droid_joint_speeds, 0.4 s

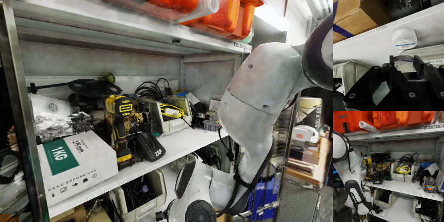R joints 19 42 1 -114 -123 148 151, 630 173 84, 70 -21 -68, 28 96 -1, 41. Camera 167 442 603, 86 -46 -21, -47 -88 1

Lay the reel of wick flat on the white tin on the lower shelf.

[-0.10, 0.07, 0.11, 0.07, -0.01, -0.06, -0.06, 0.99]
